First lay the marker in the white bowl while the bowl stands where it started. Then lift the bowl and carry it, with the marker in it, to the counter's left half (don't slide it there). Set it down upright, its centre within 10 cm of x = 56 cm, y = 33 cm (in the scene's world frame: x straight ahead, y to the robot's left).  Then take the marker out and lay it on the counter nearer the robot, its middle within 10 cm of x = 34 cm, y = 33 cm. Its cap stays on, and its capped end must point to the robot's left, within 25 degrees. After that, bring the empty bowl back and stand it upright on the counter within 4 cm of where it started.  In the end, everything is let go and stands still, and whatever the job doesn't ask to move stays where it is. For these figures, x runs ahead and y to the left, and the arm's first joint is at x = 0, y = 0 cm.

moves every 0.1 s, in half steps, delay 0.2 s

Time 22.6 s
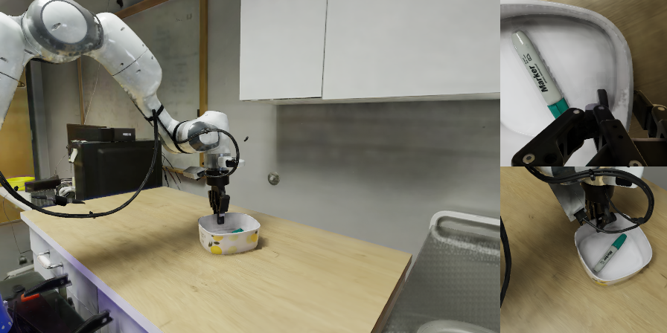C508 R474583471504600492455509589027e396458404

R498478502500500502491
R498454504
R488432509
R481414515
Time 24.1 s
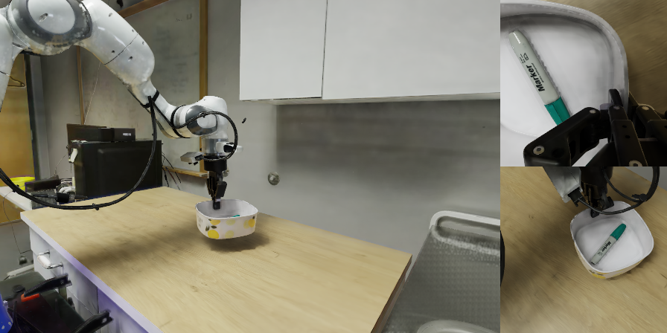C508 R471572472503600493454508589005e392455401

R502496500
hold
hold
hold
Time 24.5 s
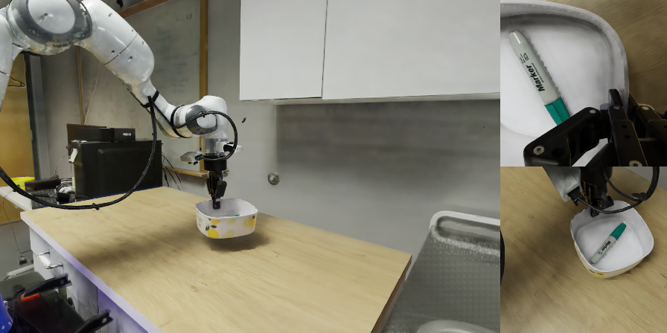C508 R471571473503600492454508589005e391455401

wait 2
R475500515500496498496
R449500530500490498496
R441500535500488498496
R428500539500486498496
R422500537500484498496
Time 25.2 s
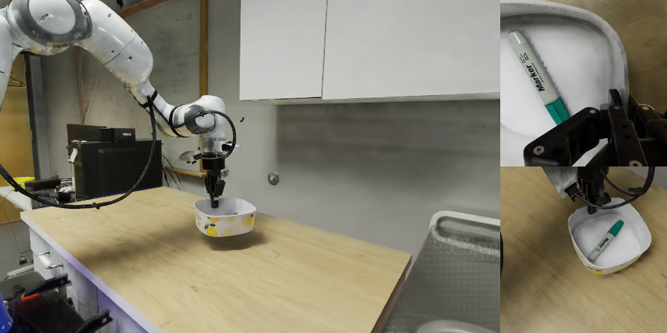C508 R468571476503600493452508588005e390455401

R419500536500484498496
R417500536500482498496
R418500538500482496496
R420500538500482496496
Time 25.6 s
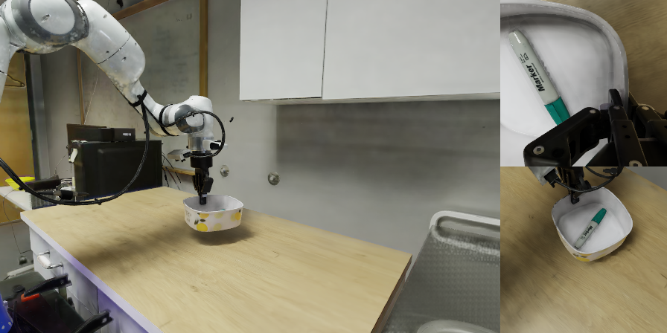C508 R458571482503600493447508584005e388454402

R420502538500480496496
R422502537500480496496
R426502537500480494496
R426502537500480494496
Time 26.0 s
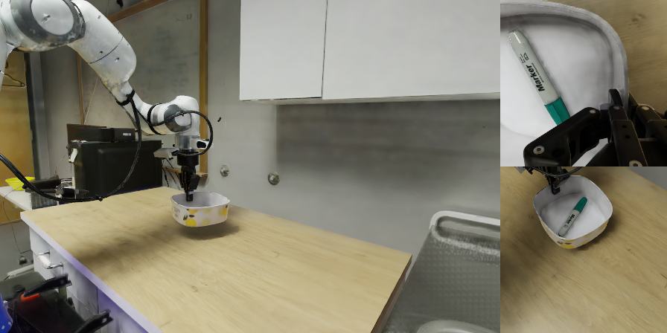C508 R443571491503600493438507578005e384453403

R426500537500480494496
R428500537500480494496
R428500539500480494496
R428502539500480494496
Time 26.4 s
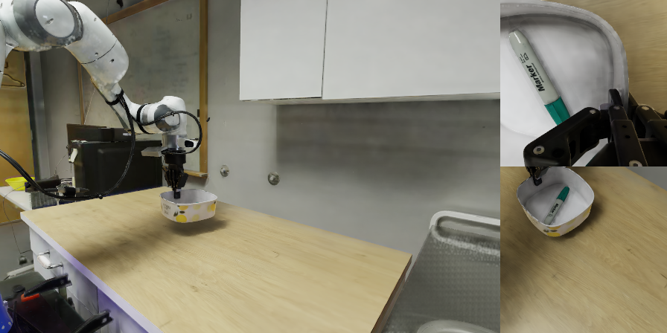C508 R432571498503600494432507573005e381453405

R430502541500482494496
R430502543500482494496
R432502547500480494496
R432502551500480494496
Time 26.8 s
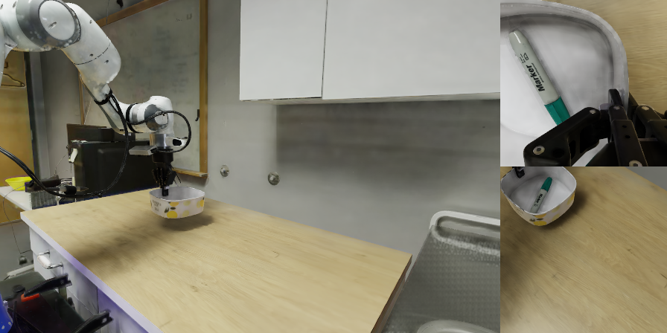C508 R417570505504600494425506565005e378453406

R432504555500480494496
R432508557498480496496
R435510559498482496496
R435512561498482496496
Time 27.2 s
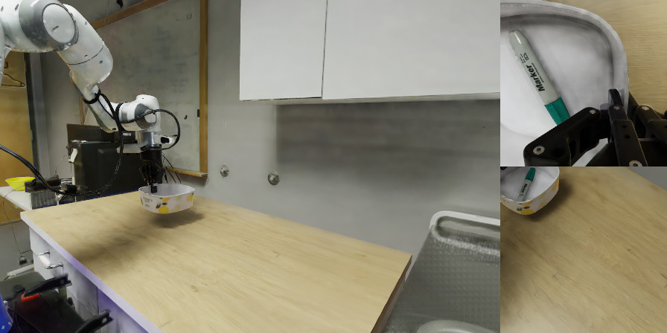C508 R405569511505600495419507558005e376453408

R435512563500480496496
R433512563500480496496
R433512563500480496496
R431512565500482496496
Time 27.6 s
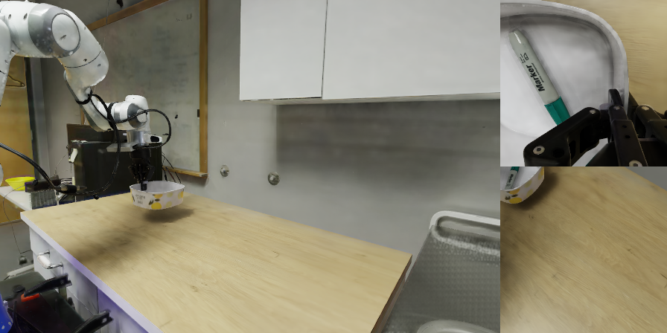C508 R394569518506600496414507551005e374455412

R433512565500482496496
R433518565500482496496
R431524567500480498496
R435528565500482498496
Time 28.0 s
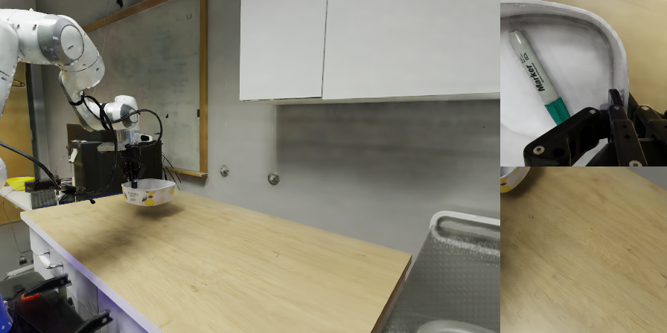C508 R380569526507600497409508541005e373458417

R456526552500486498496
R470536543500490498496
R480542537500492496496
R484546535500494496496
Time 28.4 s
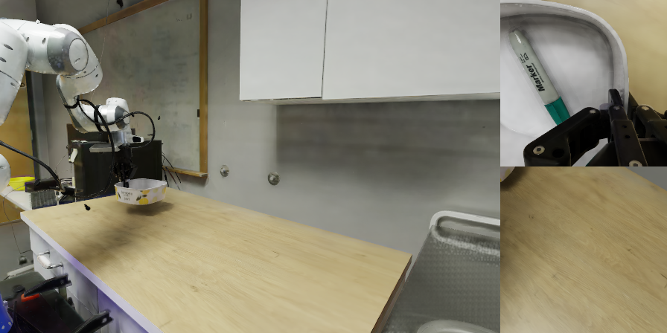C508 R369571533507600497406507534005e371462423

R483544533500494498496
R483540531502494498496
R487534531
R491528528
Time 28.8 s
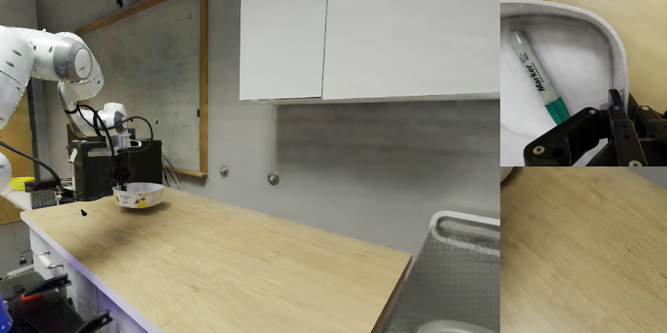C508 R366576535507600496405508531005e371465427

R495522526
R499524524
R503526520
R503530520
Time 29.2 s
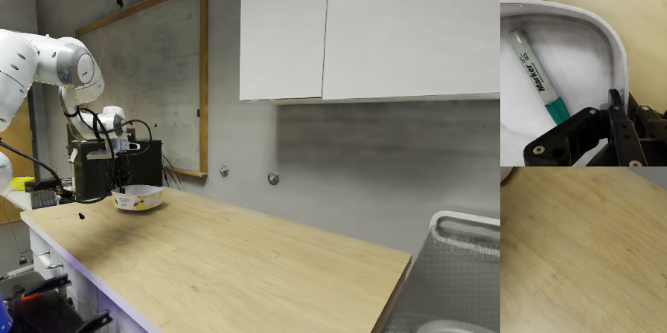C508 R364579537507600495405508530005e371467429

R503528520
R503524520504498498496
R503518520506498498496
R503514520506498498496
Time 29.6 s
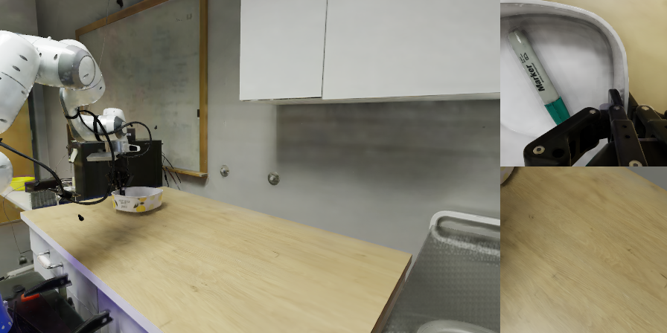C508 R364581537507600495405508530005e371468430

R505512520506498498496
R505512520506498498496
R503512516
R501510512
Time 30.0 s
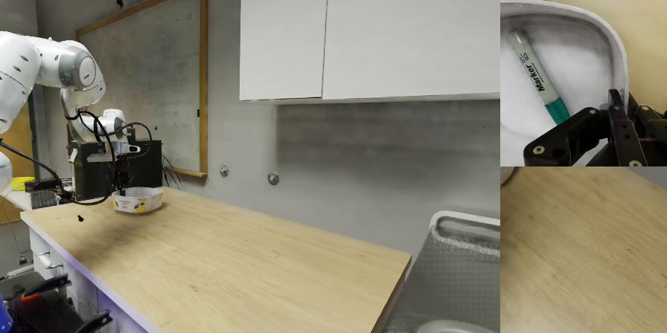C508 R364581537508600496405509529005e371468430

R498506506
hold
hold
hold
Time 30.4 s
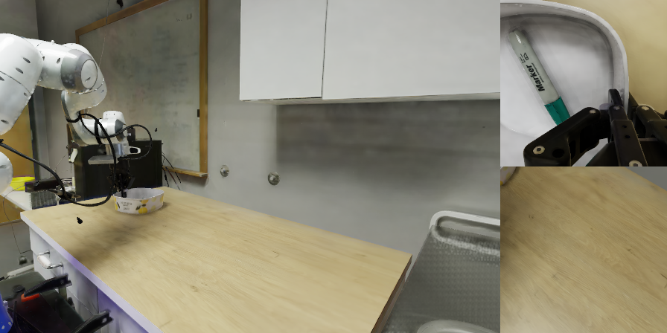C508 R364583539508600497405509529005e372469431

hold
hold
hold
hold
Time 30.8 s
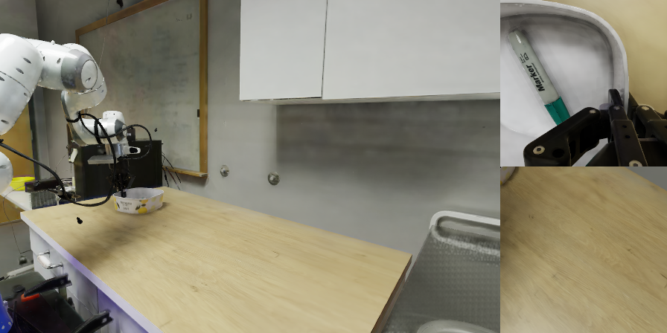C508 R364583539508600498405509529005e372469431

hold
hold
hold
R500500498500500500540
R502500498500500500540
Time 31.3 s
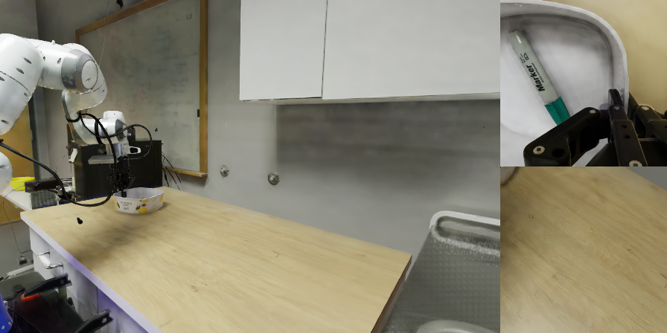C508 R364583539508600498405508529005e372469431

R502468498500492500540
R502434498500484502533
R516414491500470504525
R531404481498458506516
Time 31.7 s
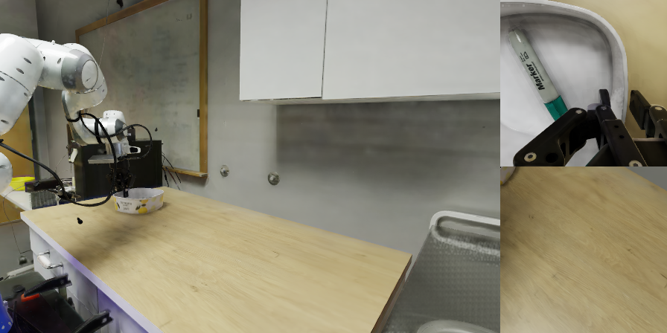C508 R364582540508600498404508528028e372469431

R555438466496454508507
R564476459494458510500
R562508453494462510500
R538518460494472510500
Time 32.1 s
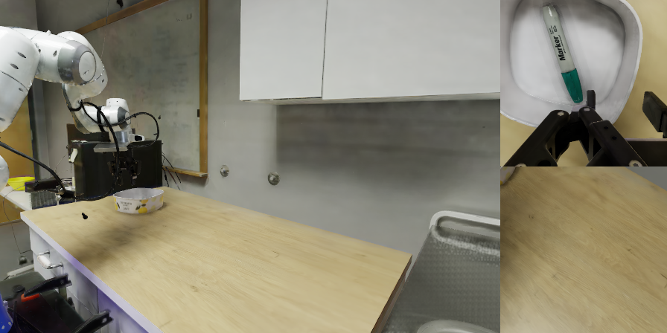C508 R370570541507600502401507511049e374465426

R525516467496476510500
R515510473498478508500
R513508477500480508500
R513506477500482508500
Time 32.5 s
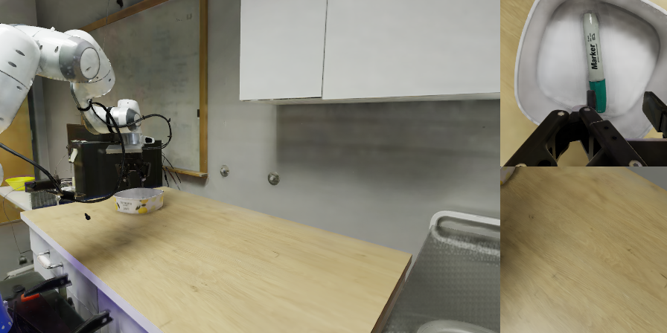C508 R379572537505600500400505498048e378464424

R511504477500484508500
R509502480500486508500
R509502480500486508500
R507502480500486506500
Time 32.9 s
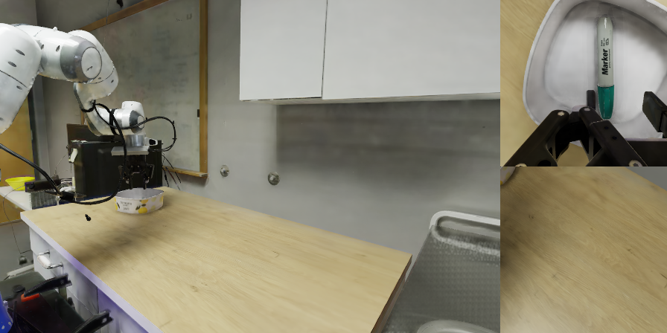C508 R382573536503600500400503491048e380464423

R507502482500488506500
R501500484500490506500
R497498484500492506500
R493496486500494506500
